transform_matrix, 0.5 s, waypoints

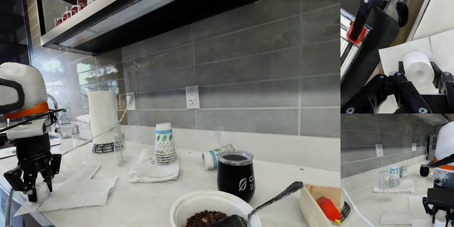R 176 262 29, 0 0 -100, 85 53 0, 36. Camera 130 -317 268, 70 71 -9, 71 -71 -6
matrix: -0.534 0.845 0.002 0.176 0.845 0.534 0.001 0.262 0.000 0.002 -1.000 0.029; gripper: 0.036

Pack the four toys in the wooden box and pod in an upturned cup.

matrix: -0.537 0.844 0.002 0.227 0.844 0.537 0.000 0.253 -0.001 0.001 -1.000 0.033; gripper: 0.000
